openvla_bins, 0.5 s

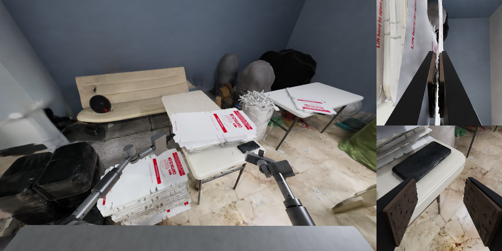R 441 193 819, 37 -1 93, 89 29 -36, 44. L -107 70 905, 68 -42 60, 6 -79 -62, 2. Base. Camera 781, 0 -77 -63

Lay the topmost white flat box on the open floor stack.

128 128 128 128 128 128 143 69 144 102 129 124 125 0 128 128 128
